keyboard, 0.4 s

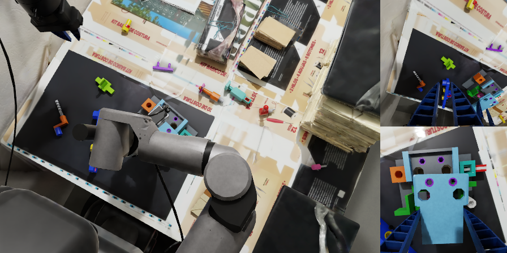R -121 873 152, 17 97 18, 71 1 -71, 77. L -325 743 414, 7 100 -6, 100 -6 7, 20. Camera 971, 0 98 22, 100 0 0

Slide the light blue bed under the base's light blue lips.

R> a9 f15 q2 x14
